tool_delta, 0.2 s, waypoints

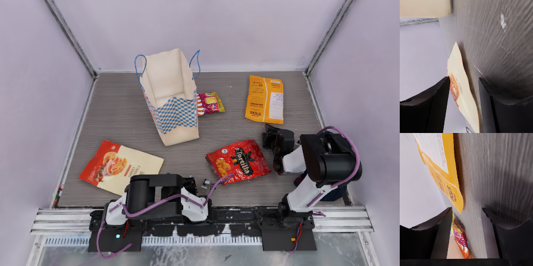R 287 829 483, 16 49 86, -10 87 -48, 41. L -128 830 265, -29 30 91, 11 95 -28, 39. Camera 855, -1 87 50, 100 1 0

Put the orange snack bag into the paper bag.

R500494509500501500501 L493500504500500501501
